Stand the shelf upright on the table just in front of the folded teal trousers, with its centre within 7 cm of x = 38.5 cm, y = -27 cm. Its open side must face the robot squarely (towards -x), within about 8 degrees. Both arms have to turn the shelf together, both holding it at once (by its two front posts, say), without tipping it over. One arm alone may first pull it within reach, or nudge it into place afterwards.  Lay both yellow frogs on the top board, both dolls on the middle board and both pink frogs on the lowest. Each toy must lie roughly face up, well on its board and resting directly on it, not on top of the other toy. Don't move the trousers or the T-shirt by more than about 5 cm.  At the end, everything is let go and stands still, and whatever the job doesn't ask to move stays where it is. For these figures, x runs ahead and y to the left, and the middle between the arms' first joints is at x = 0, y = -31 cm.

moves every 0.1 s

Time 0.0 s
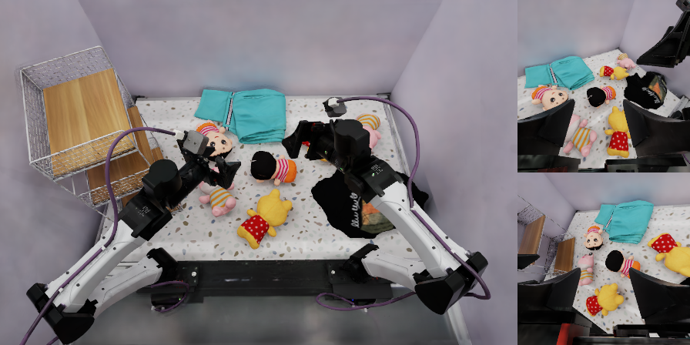C562 R524663367451534580585539536089 L476661352558511581581486444089

R501509504499495497500
R501518508497490494500
R503529512495484491500
R503537514494479490500
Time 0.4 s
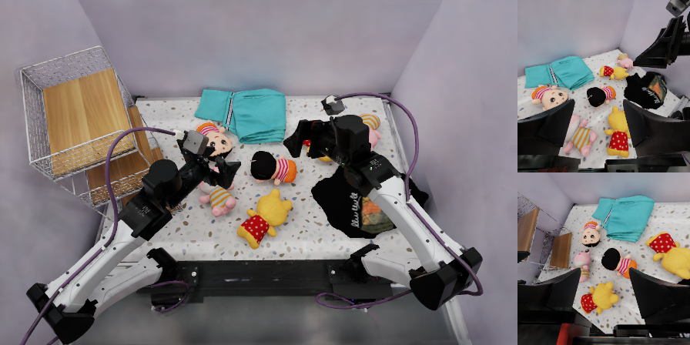C562 R526669370448540575585536539089 L476661352558511581581486444089

R503538511494474491500
R503536509495471493500
R503535507496468496500
R502533506497467499500
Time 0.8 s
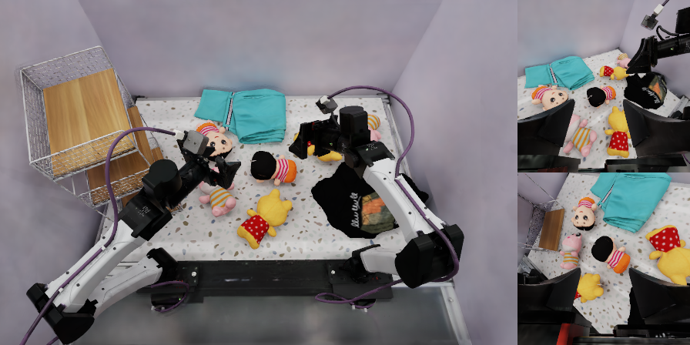C562 R530684376437552558578534553089 L476661352558511581581486444089

R501530505498466502500
R500526505500466504500
R499522505501467507500
R498520506502467510500
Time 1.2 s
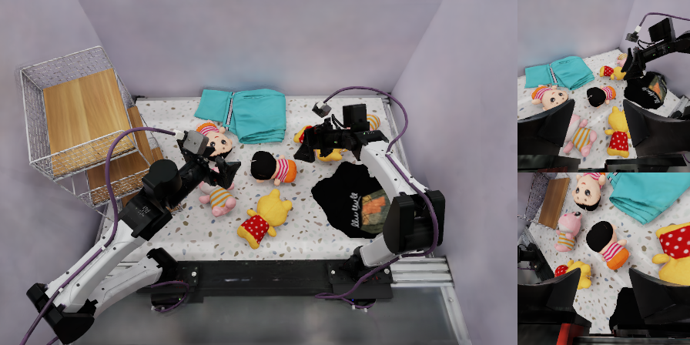C562 R533698379424555536561540568089 L476661352558511581581486444089

R497522505503468513500
R496524505503469516500
R494524504503473519500
R492520503504477520500
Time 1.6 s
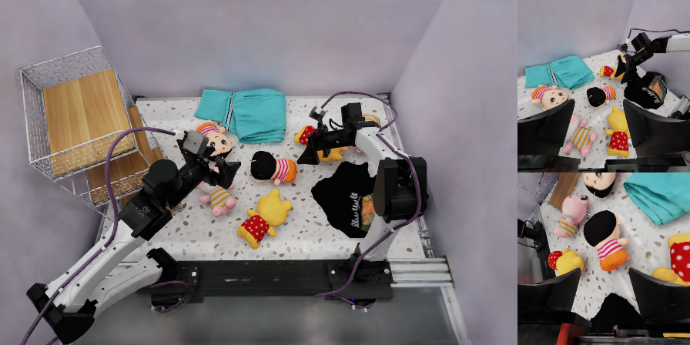C562 R534710382414548516540547579089 L476661352558511581581486444089

R492512502504481519500
R491504501505486517500
R490498501505490516500
R491497499504492514500
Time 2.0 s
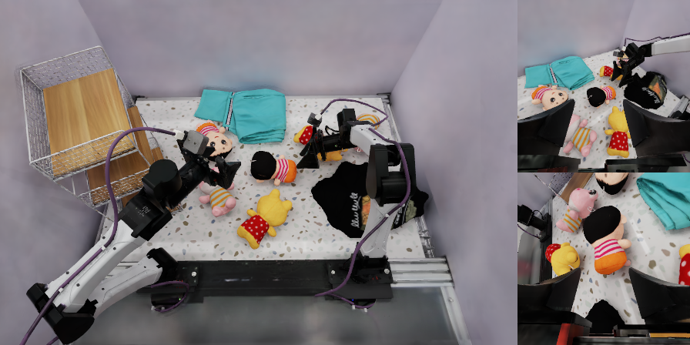C562 R532719383407537503522549584089 L476661352558511581581486444089

R492496500502494513500
R493497501501495511500
R493496501500496510500
R494494502500497510500
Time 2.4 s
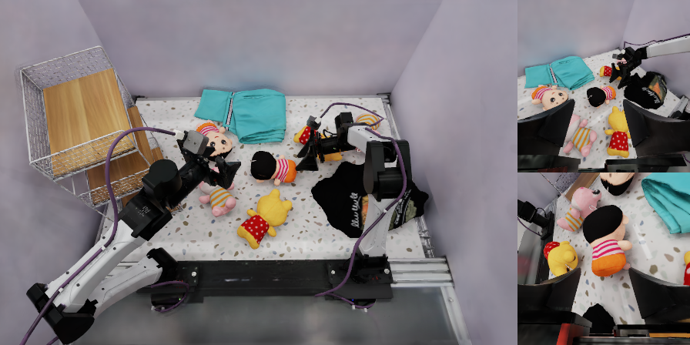C562 R531722383405532500516549586089 L476661352558511581581486444089

R493494502500497510500
R494494502500497509500
R494492502500498508500
R496489502500499507500
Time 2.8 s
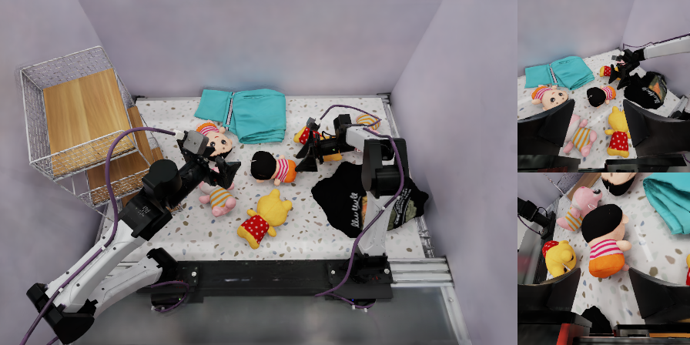C562 R530725383404529498513549586089 L476661352558511581581486444089

R496487501499499507500
R497487501499499507500
R496487500499499506500
R497488501499499506500
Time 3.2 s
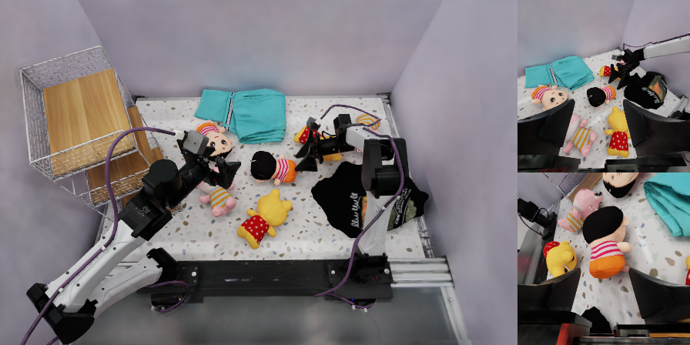C562 R530724384404527498512548587089 L476661352558511581581486444089

R497489501499499505500
R498492500499500504500
R499497498
R500500498
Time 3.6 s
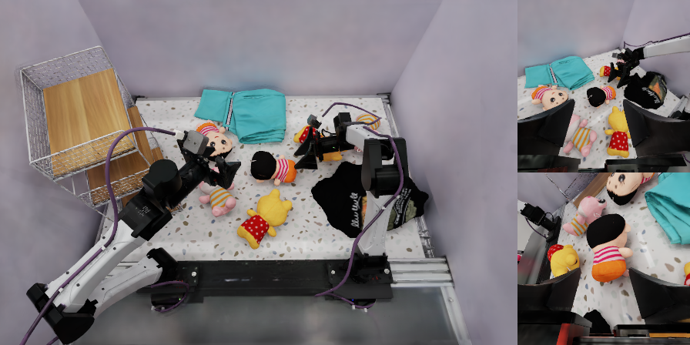C562 R529721384403523497509549587089 L476661352558511581581486444089

R500501498
R500502498
R500502498
R500502498
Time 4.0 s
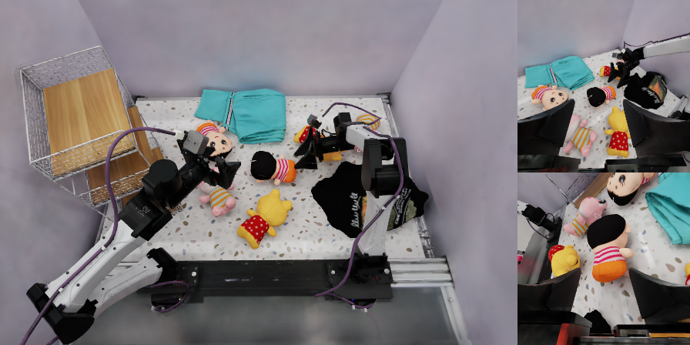C562 R529721384403523497509549586089 L476661352558511581581486444089

R501502498
hold
hold
hold
R497505498502500498500
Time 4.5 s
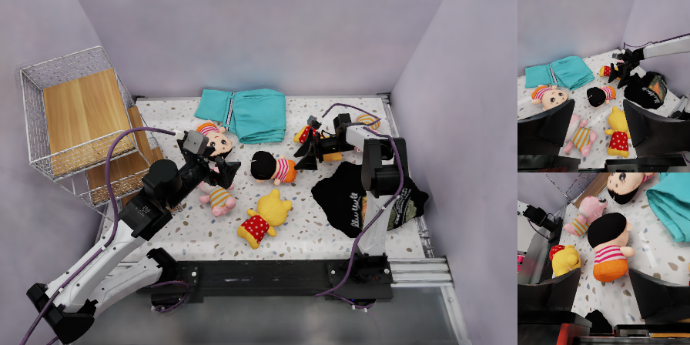C562 R529722383403523497509551586089 L476661352558511581581486444089

R494510497503500497500
R490514496504500497500
R487513498507500496500
R483511500508500496500
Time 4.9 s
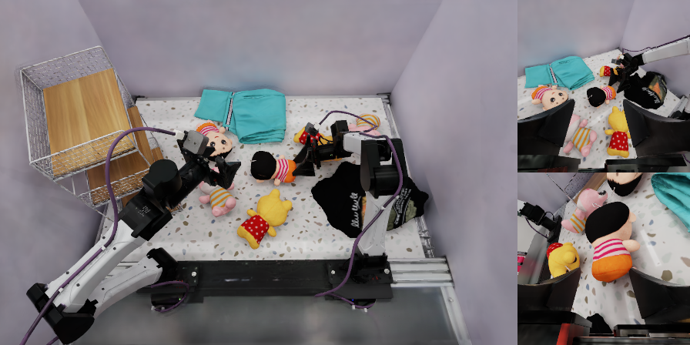C562 R527728380403523497510553584089 L476661352558511581581486444089

R483510502508500496500
R488505507508501497500
R489505508508501497500
R490505507507501497500
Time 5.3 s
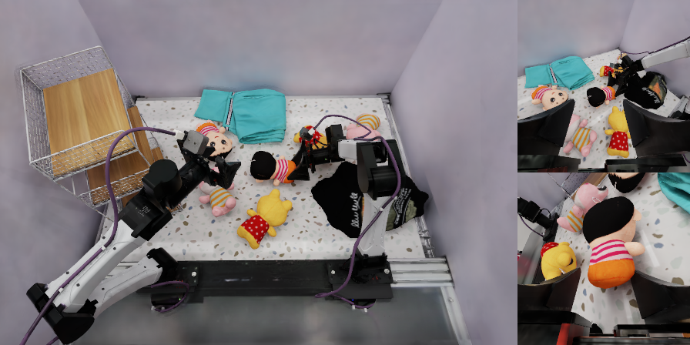C562 R523731378403523497509551586089 L476661352558511581581486444089

R490506505506501497500
R490506504505501497500
R492505505505501497500
R492505506505501497500
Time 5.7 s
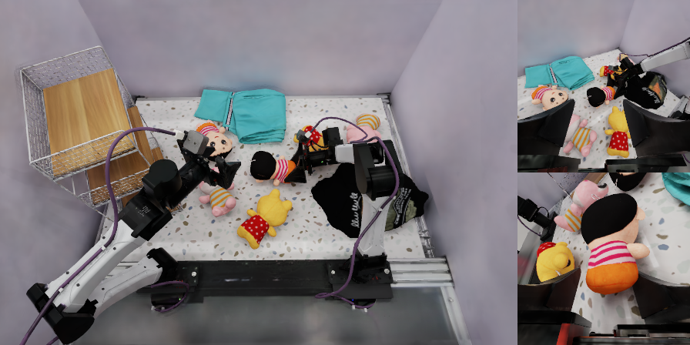C562 R521733377403523497509550586089 L476661352558511581581486444089

R494504506505501497500
R494505505504501497500
R495506504503501496500
R495506504503501496500
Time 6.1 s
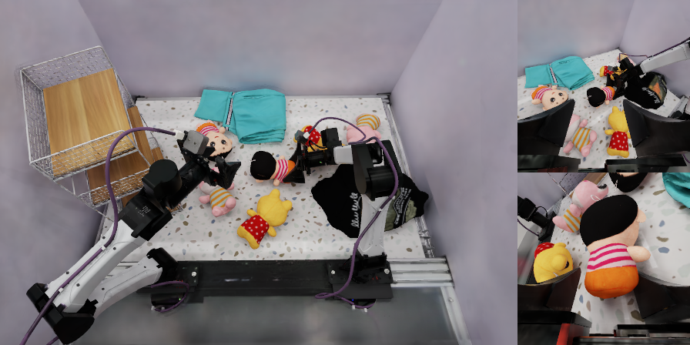C562 R519734377403523497509549587089 L476661352558511581581486444089

R495507504503501497500
R496506503503501497460
R498506504503502497460
R498505504502502497460
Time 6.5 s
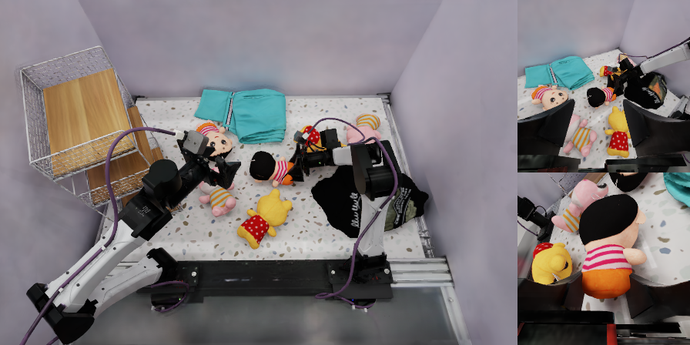C562 R519734377403523497509548587062 L476661352558511581581486444089

R498504505502501497460
R498504505502501497460
R499504505503501497460
R499503505502501497490
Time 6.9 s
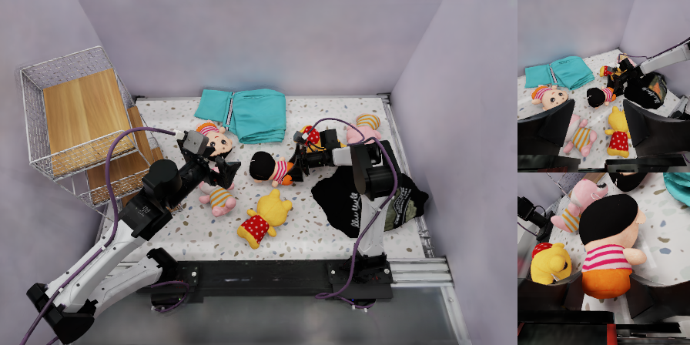C562 R518735377403524497509548587062 L476661352558511581581486444089

R499503504502501497490
R500503504502501497490
R501502504
R501501503
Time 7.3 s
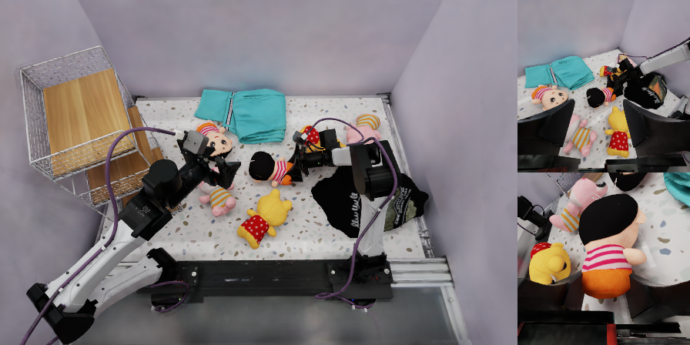C562 R518735377403524498510547587062 L476661352558511581581486444089

R501501503
R501501503
R501501503
R502501502
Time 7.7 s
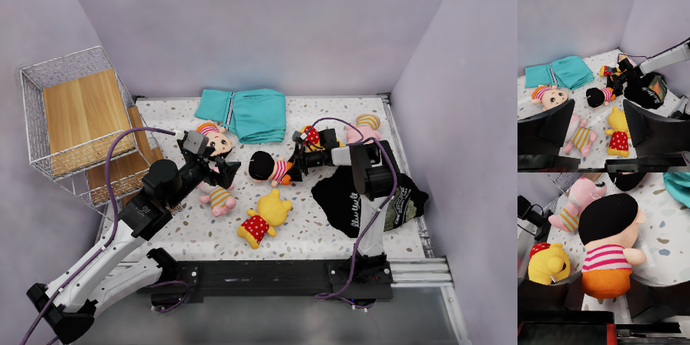C562 R518735378403525498510547588062 L476661352558511581581486444089

R502501502
R502501501
hold
hold
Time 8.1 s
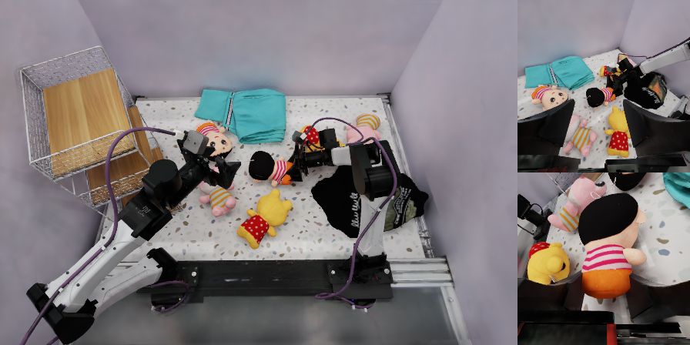C562 R518735378403526498510547588062 L476661352558511581581486444089

hold
R501487501
R501473501
R499453499500501498490
R498435497501501498490
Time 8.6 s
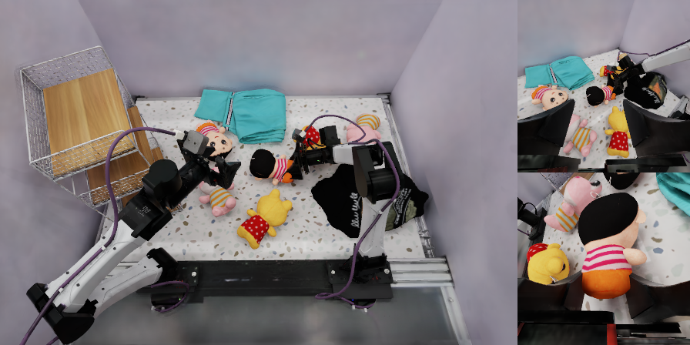C562 R519732379405532501516545588062 L476661352558511581581486444089

R493431492503501494490
R489435488504502490490
R488455484503504486490
R489474483501506483490
